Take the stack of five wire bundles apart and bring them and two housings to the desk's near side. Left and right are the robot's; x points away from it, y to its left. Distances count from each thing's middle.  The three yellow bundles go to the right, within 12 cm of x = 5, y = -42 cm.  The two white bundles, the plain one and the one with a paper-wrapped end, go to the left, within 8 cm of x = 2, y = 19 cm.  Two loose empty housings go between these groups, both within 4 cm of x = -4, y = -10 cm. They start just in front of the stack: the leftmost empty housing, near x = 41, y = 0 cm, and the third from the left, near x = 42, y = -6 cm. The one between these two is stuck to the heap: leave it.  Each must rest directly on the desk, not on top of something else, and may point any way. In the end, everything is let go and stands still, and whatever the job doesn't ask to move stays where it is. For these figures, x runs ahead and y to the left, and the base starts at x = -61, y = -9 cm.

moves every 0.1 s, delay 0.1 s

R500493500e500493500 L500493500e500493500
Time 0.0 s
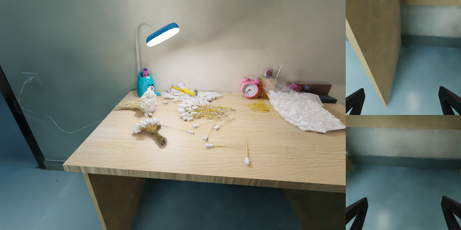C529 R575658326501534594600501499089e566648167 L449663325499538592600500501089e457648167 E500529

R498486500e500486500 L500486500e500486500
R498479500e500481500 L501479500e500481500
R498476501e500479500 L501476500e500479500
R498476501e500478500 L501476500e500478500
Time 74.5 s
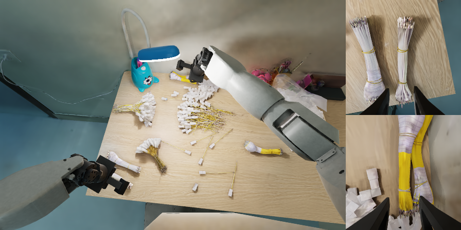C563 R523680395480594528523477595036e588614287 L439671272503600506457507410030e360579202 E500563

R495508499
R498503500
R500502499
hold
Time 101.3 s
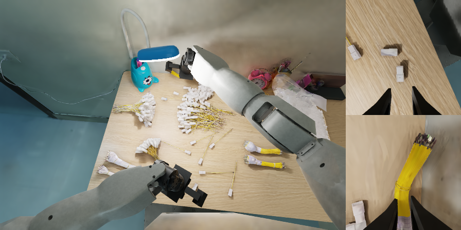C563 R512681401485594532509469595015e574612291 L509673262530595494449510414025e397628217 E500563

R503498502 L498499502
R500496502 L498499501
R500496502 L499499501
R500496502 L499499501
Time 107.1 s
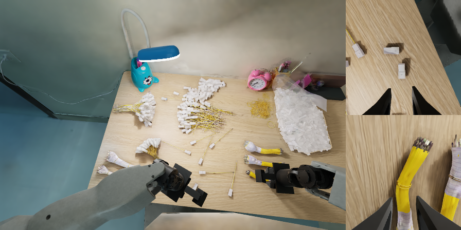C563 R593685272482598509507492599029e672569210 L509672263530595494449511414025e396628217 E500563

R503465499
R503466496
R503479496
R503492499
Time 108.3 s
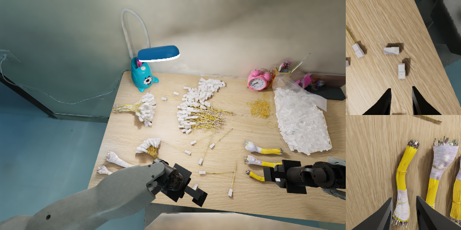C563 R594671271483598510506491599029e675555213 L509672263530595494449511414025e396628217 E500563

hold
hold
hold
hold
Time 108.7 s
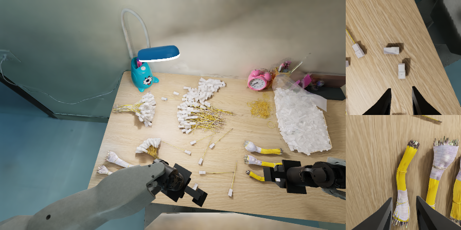C563 R594671271483598510506491599029e675555213 L509672263530595494449511414025e396628217 E500563

hold
hold
hold
hold
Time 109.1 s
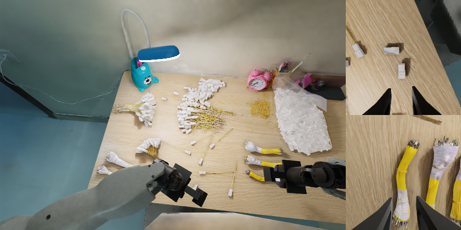C563 R594671271483598510506491599029e675555213 L509672263530595494449511414025e396628217 E500563

done
